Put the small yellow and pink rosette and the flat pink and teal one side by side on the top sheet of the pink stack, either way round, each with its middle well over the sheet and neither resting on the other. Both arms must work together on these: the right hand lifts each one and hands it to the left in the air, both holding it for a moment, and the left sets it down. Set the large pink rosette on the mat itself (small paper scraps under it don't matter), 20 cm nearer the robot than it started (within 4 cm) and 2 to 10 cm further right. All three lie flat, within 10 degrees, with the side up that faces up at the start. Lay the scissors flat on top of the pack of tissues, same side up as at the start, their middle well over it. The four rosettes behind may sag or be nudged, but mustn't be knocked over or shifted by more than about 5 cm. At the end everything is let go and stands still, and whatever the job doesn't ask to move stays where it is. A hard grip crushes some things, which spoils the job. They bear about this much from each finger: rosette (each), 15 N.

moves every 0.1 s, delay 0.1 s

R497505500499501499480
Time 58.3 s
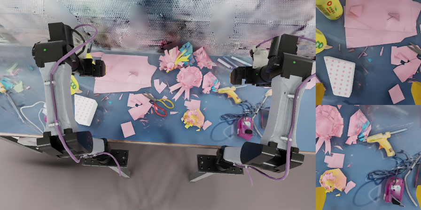C563 R595643351501588547600501496093 L439643361504588547600499495093

R494510501498503499480
R480525500494502499490
R468535501492502499500
R454546499490500500500
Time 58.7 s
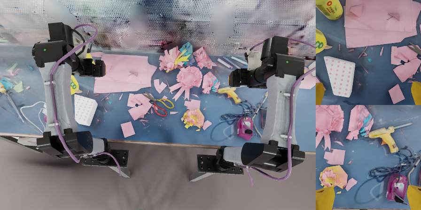C563 R588652351500592539600501498074 L439643361504588547600499495093

R448551498489499500500
R444554498488499501500
R442556500487499501500
R443561502486499501500
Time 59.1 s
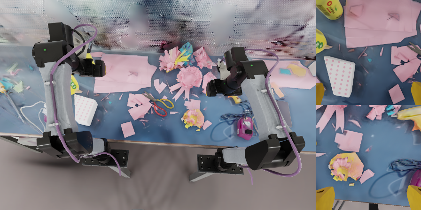C563 R569670349496597522600502507074 L439643361504588547600499495093

R444563501486498500500
R456557499489498500500
R465551498491499499500
R482537494493500499500
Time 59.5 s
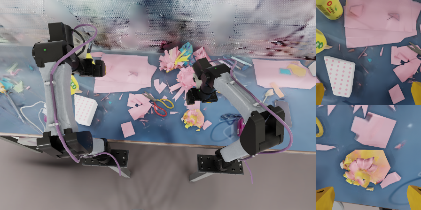C563 R554690348498600506599501513074 L439643361504588547600499495093

R492526491493501498500
R498514492495501499500
R498507493497501500500
R498504494
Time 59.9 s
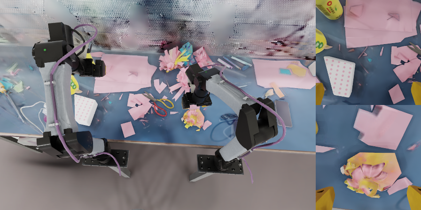C563 R552696348499600503599501513074 L439643361504588547600499495093

R498504494497500500500
R498503494
R498502494497500500500
R498502494497500500500
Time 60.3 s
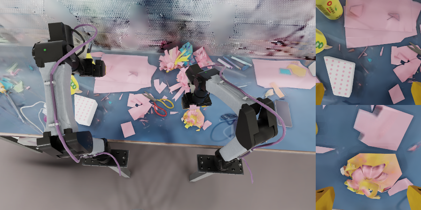C563 R552696348499600503599501513074 L439643361504588547600499495093

R499502495
R499502496
R500502497
R501501497
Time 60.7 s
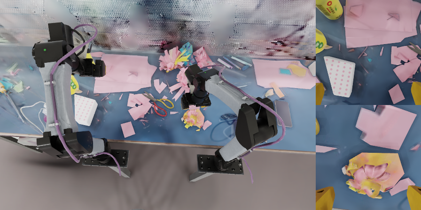C563 R552696347498600502599501513074 L439643361504588547600499495093

R501501498
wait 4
R498504504502500501500
R496508509504500502500
R495519511504500503500
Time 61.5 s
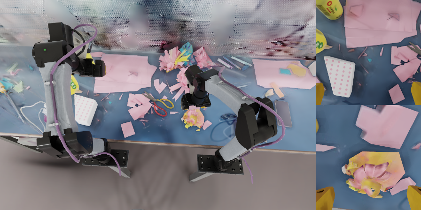C563 R552699346499600501599501513074 L439643361504588547600499495093

R494527514505500503500
R496530511504500503500
R498528508503500502500
R499518506502500501500
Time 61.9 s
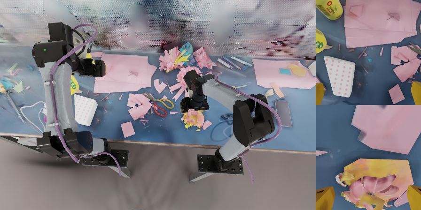C563 R552708346499600499599501513074 L439643361504588547600499495093

R500511504501500501500
R500504506
R500502506
R499500506
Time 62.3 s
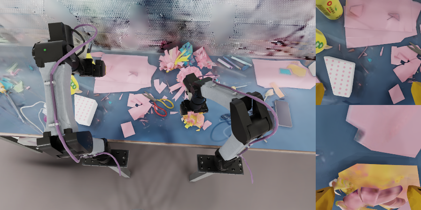C563 R552710345499600498599501513074 L439643361504588547600499495093

R499500506
R499500506
R499500506
R499500505
R499500504
R500500503
R500500503
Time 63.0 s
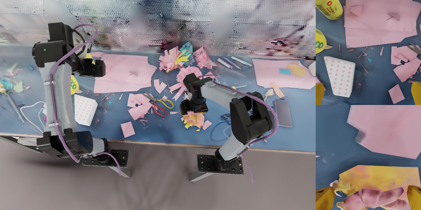C563 R552710346498600499599502513074 L439643361504588547600499495093

hold
hold
hold
hold
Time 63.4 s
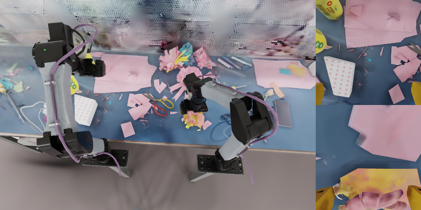C563 R552710346498600500599502513074 L439643361504588547600499495093

hold
R501500500500501499472
R501500500500501499472
R500500499500500499485
R500500500
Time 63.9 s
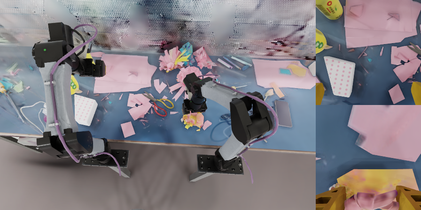C563 R552711346498600500599502513049 L439643361504588547600499495093

hold
hold
R503495495498501498500 L506498509508502501500
R506490489495502497500 L512496518516504501500
R502478490495510497500 L533503516524510501500
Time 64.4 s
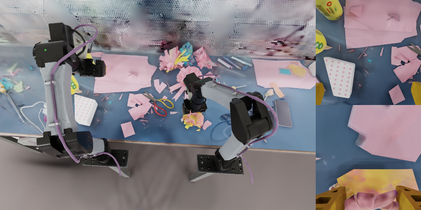C563 R552710346498600499599502513049 L440645363504588548600499493093

R499466489494517496500 L550503512531514499500
R483459500497532496500 L567507503535517496500
R469458505499543496500 L573508500537518494500
R456467509499552495500 L578510499537519490500
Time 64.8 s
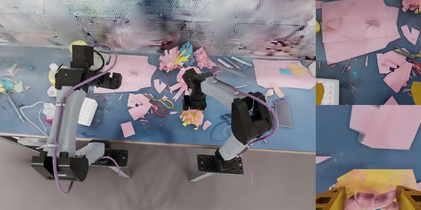C563 R547701348498600499599502490049 L460656358520575563595500470093

R451476510498559495500 L579509500536518486500
R451485511497557495500 L580505499535518482500
R453488511498553496500 L582501496535519478500
R465492509499538497500 L575505492529519478500
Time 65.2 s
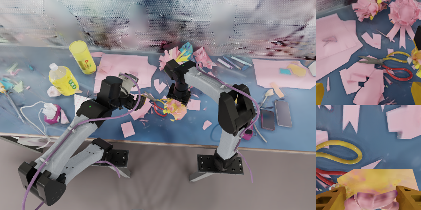C563 R525696356497600501580502440049 L490674349551555567579500439093

R476494506500525498500 L569509488524518479500
R491494500499515498500 L546518488512513488500
R499494497499508497500 L529529488503509497500
R502493494498505497500 L513514497501503498500
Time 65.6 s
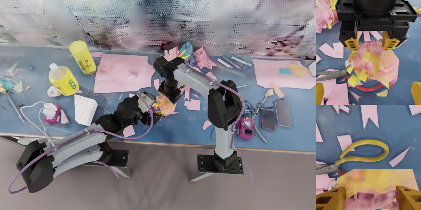C563 R521696359497600502570503429049 L504688342564550559567500426093

R503494494498502497500 L506498502503500496500
R502494495498501497500 L506486505505499494500
R502494495498501497500 L505485504505499494500
R502495495 L504487503504499495500
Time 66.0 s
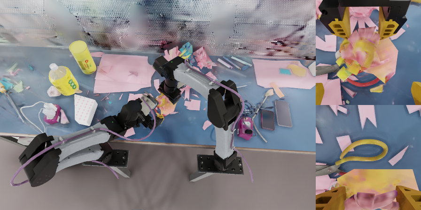C563 R521695358497600501568502427049 L504690342564550558567500426093

R503498495 L503489503504499495500
R503500497 L502490503503498496500
R502500500 L501493502503498497500
L500496501
